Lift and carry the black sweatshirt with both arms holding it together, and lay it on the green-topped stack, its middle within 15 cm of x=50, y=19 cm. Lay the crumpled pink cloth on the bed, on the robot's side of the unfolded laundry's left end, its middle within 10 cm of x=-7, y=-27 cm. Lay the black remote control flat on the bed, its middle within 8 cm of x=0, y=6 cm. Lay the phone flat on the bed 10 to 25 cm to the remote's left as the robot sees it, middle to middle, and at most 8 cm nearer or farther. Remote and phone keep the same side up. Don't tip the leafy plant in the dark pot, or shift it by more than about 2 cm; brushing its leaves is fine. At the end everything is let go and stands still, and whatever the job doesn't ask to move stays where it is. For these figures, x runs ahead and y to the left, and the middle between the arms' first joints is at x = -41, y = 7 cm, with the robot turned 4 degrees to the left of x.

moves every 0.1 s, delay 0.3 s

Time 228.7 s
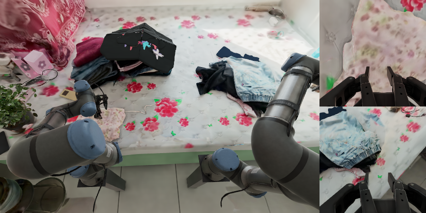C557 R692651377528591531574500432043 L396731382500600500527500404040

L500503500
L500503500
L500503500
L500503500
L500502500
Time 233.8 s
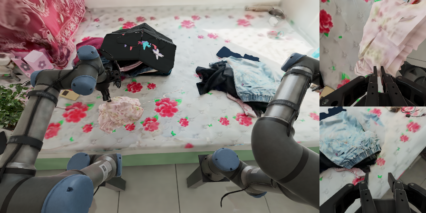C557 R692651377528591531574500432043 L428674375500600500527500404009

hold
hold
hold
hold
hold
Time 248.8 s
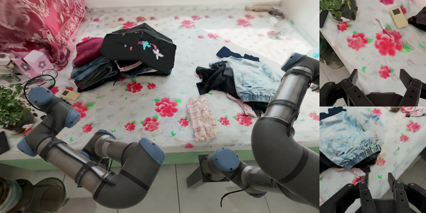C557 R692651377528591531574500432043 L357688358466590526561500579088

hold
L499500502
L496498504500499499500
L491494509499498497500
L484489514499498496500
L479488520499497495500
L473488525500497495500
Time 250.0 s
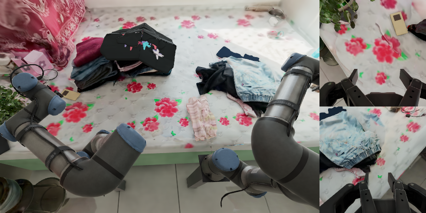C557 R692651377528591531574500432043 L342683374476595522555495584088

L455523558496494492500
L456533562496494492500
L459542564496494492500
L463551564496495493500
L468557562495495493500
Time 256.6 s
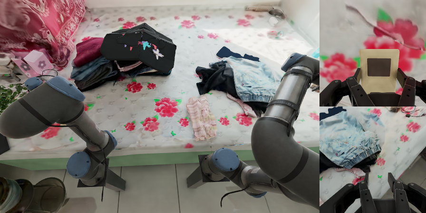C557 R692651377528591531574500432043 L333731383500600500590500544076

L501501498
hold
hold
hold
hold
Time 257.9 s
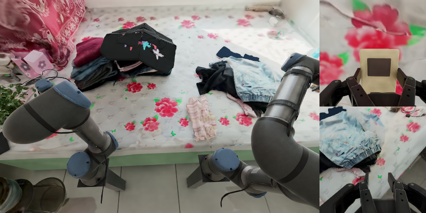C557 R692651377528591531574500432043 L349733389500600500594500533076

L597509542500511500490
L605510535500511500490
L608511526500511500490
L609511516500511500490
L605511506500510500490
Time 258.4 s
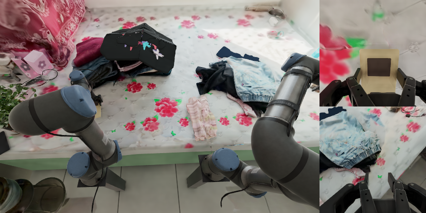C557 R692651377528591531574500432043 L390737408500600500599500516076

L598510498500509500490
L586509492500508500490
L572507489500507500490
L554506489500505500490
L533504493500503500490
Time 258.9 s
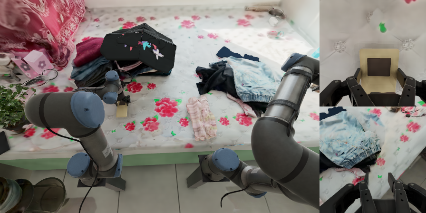C557 R692651377528591531574500432043 L440742408500600500600500500076

L514502497
L503500500
hold
hold
hold
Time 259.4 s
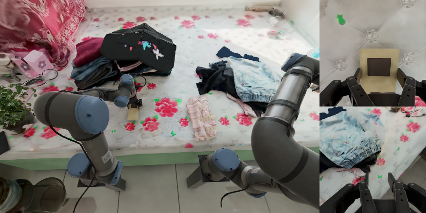C557 R692651377528591531574500432043 L451743405500600500600500496076

L501502500
L501505500
L500506500
L500506499
L500505499
L500505499
L500504499
L500504499
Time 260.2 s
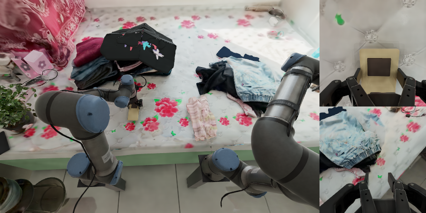C557 R692651377528591531574500432043 L451745405500600500600500496076

L500504499
L500504499
L500504499
L500504499
L500504499
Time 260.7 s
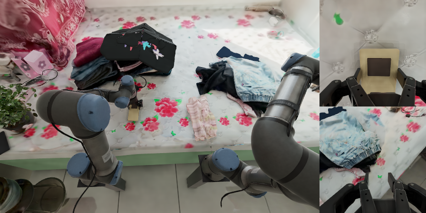C557 R692651377528591531574500432043 L451746405500600500600500496076

L500504499
L500504499
L500504499
L500504499
L500504499
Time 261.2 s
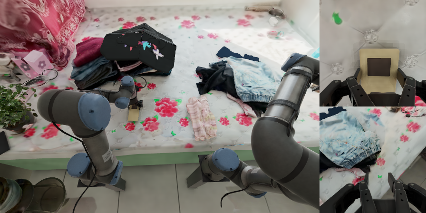C557 R692651377528591531574500432043 L451748405500600500600500496076

L500503499
L500502499
hold
hold
hold
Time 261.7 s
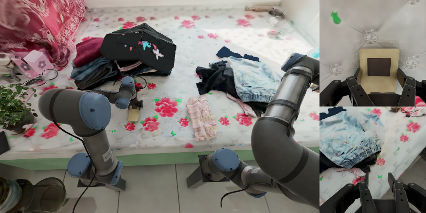C557 R692651377528591531574500432043 L451749405500600500600500496076

L500501499500500500514
L500500499500500500513
L500500500500500500513
L500500500500500500507
hold
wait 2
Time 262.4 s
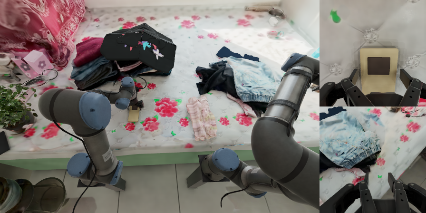C557 R692651377528591531574500432043 L451749405500600500600500496088

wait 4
L500494500
L500488500
L500483500
L500482501
L500484501
L500490501
L500496500
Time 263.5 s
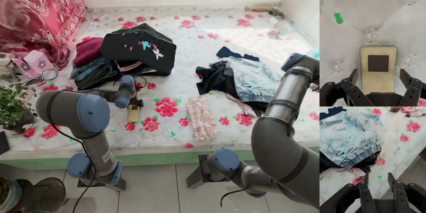C557 R692651377528591531574500432043 L451744405500600500600500496088

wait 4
L497499501
L489498503500498500500
L476495507501496499500
L463493509502494499500
L451491510502492498500
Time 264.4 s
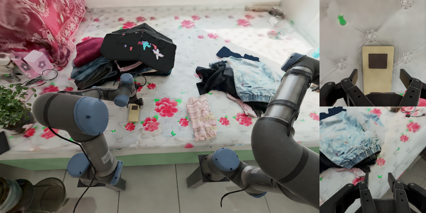C557 R692651377528591531574500432043 L449741406500600500600500497088

L440489510503490498500
L429487508503488498500
L420486504505486498500
L413485498505485498500
L408484491506484499500
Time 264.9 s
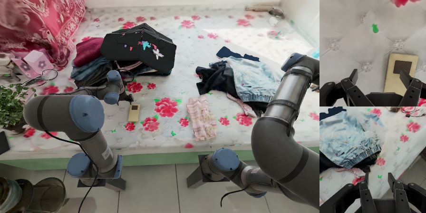C557 R692651377528591531574500432043 L427737411503600504599497510088

L404483484506483500500
L402483476506482500500
L403484467506482501500
L405485458506482502500
L409486450507481503500
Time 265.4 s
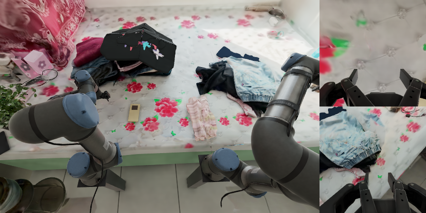C557 R692651377528591531574500432043 L380729406501599515592493538088

L414486443507481503500
L421487437506481504500
L428488433505481505500
L436489430504481506500
L445490428503482506500
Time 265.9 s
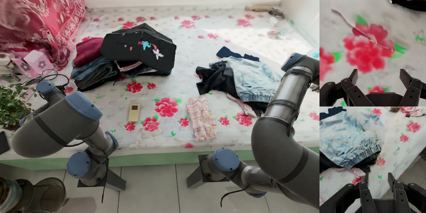C557 R692651377528591531574500432043 L339722383491597524578492563088

L454492428503483506500
L461493429502484506500
L468495432501484506500
L475495437500485506500
L482497443500487506500
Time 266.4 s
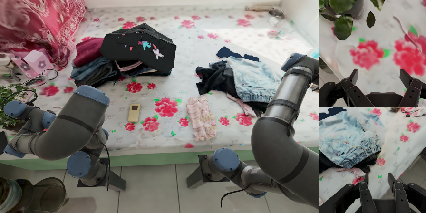C557 R692651377528591531574500432043 L315718351475594524558495581088

L486497449500489505500
L490498457500491504500
L493498466500492503500
L497500475500494502500
L498500485500497501500
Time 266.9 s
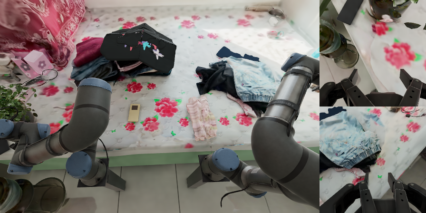C557 R692651377528591531574500432043 L306716329464591518543499590088

L500501493
hold
hold
hold
hold
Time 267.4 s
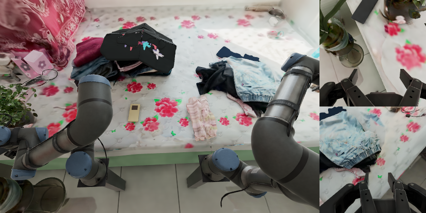C557 R692651377528591531574500432043 L305715322461591516538500592088

L496500501
L486497502500502501500
L470494503501505502500
L454493503501509502500
L440496505502511502500
L430501507502513503500
L423510509503514504500
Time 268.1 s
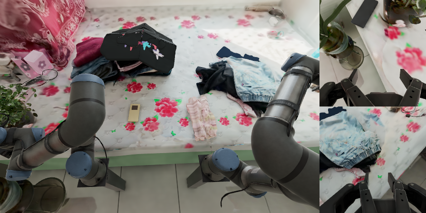C557 R692651377528591531574500432043 L294714324461590520545499589088

L419519511503515505500
L419529513504515505500
L423536514503514505500
L430542514503513504500
L441544515502512504500
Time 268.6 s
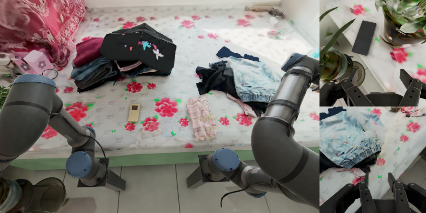C557 R692651377528591531574500432043 L258721330461586534564498577088

L452542514502511504500
L466535511502508503500
L479523507501505502500
L491510503
L497502502
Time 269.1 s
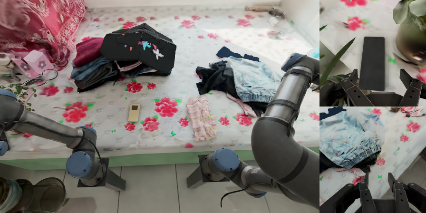C557 R692651377528591531574500432043 L236739336463582543576500565088

hold
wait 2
L498504500
L497508499
L498511499500501500500
L498510499
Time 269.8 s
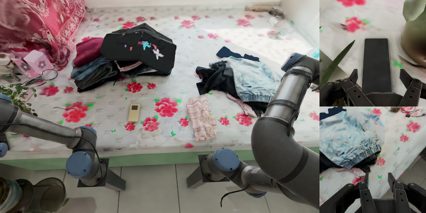C557 R692651377528591531574500432043 L234741337463582544577500564088

L499510499
L499509499
L500509500
L500509500
L500507500
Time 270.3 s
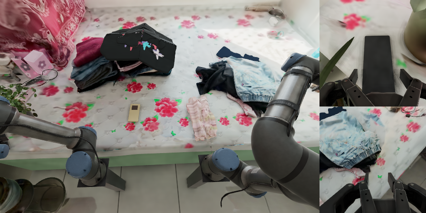C557 R692651377528591531574500432043 L233746336463582544577500564088

L501503500
hold
L501499500500501500485
L500498500500501500485
L500497500500500500473
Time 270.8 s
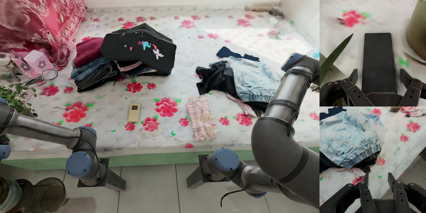C557 R692651377528591531574500432043 L233748337464582544577500564088

L499496499500499500486
L499494499500500500488
L500492500500500500490
L499487500500500500490
L499484500500500500490
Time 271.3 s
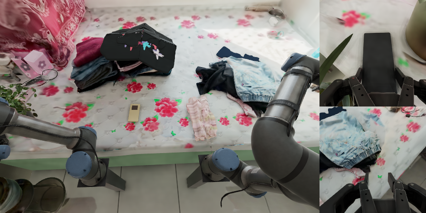C557 R692651377528591531574500432043 L234747337464582544577500563071

L500483500
L500489500
L499494500
hold
hold
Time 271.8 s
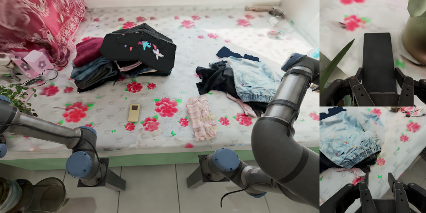C557 R692651377528591531574500432043 L234742337464582544577499563071

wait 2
L506499498500496501490
L511499496500492501490
L516500494500489500490
L515500494500489500490
L510500496500493500490
L510500496500493500490
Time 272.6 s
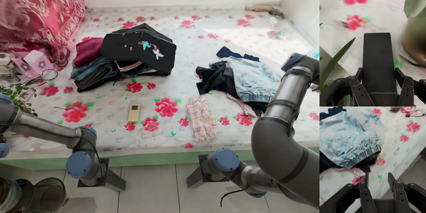C557 R692651377528591531574500432043 L236742335460582541572500569071

L512500496500492500490
L516500495500489500490
L516499496500490500490
L510499497500494500490
L511499498500495500490
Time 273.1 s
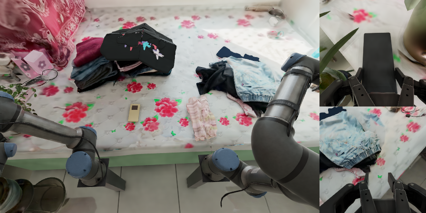C557 R692651377528591531574500432043 L242742333455582535562500579071

L512500498500495500490
L517500497500493500490
L516499497500493500490
L513499498500495500490
L513499499500497500490
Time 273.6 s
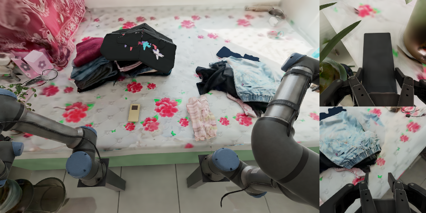C557 R692651377528591531574500432043 L248741332452582531554500584071

L514499499
L517499499500498500490
L516498499
L517499499
L511499499
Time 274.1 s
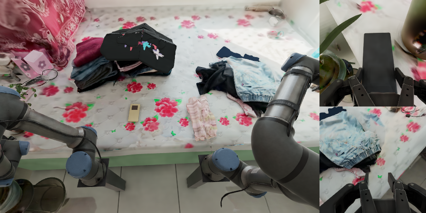C557 R692651377528591531574500432043 L255741331450582528549500587071

L511499499500499500490
L512498500
L516498500500498500490
L516498500
L516498500500498500490
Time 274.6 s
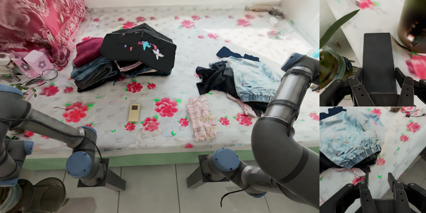C557 R692651377528591531574500432043 L261740331450582528548500588071

L511498500
L511498500
L512497501
L516496501
L516496501
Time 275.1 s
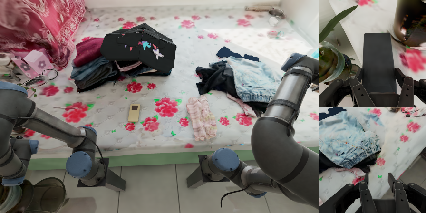C557 R692651377528591531574500432043 L266740331449582527546500589071

L516497501500499500490
L512498501
L511496502500501500490
L512495503500503500490
L515494504500504500490
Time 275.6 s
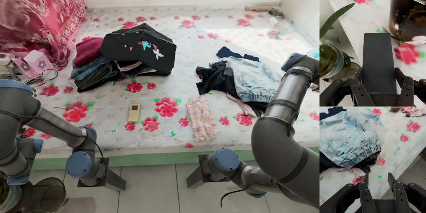C557 R692651377528591531574500432043 L274738331449582526546500589071

L515494504500504500490
L516494504500504500490
L515494504500504500490
L511496502500503500490
L511495503500504500490
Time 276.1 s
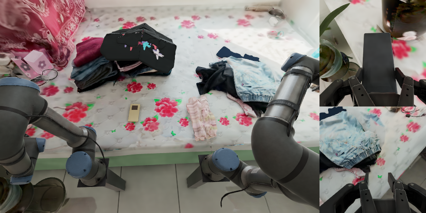C557 R692651377528591531574500432043 L279735333451582529551500586071

L512494504500504500490
L515493505500504500490
L514493505500504500490
L514494504500504500490
L512494504500504500490
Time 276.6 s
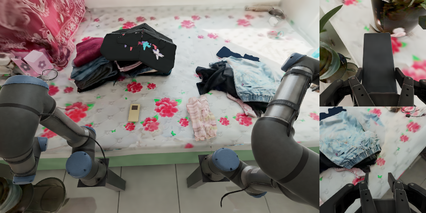C557 R692651377528591531574500432043 L285733334452582532556500583071

L511495503500503500490
L510495503500503500490
L510495503
L509496503500502500490
L508497503500502500490
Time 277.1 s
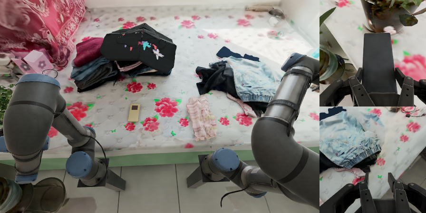C557 R692651377528591531574500432043 L290730336454582535561500579071

L507497502500503500490
L506497502
L505498501501502499490
L505499502
L505498501
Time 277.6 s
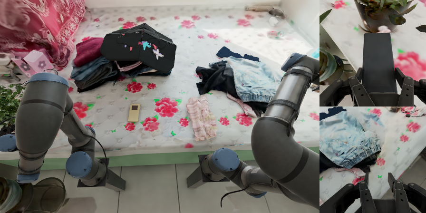C557 R692651377528591531574500432043 L294728337455582536564501577071

L504497501500501501490
L504499501
L504499501
L503499501500501499490
L503499501
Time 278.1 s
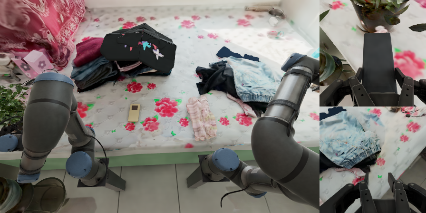C557 R692651377528591531574500432043 L296727337456582538565500576071

L502499501
L502499501
L503499501
L504500501500501500490
L504499501
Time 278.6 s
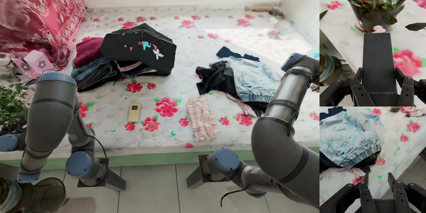C557 R692651377528591531574500432043 L296726338457582538566500575071

L503500501
L503499501
L503500501500501500490
L503499501
hold
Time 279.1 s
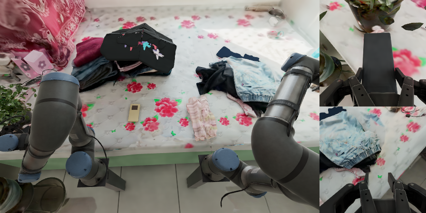C557 R692651377528591531574500432043 L298726338457582538567500575071

hold
hold
hold
L501501502
L502501506500501499490
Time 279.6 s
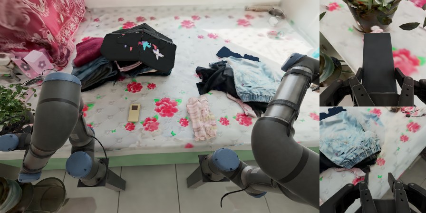C557 R692651377528591531574500432043 L298725338458582539567500574071

L505502514500502499490
L507503521499504498490
L510503529499505498490
L513504535498506497490
L517504541498506497490
L521504546498507496490
L526504551498507496490
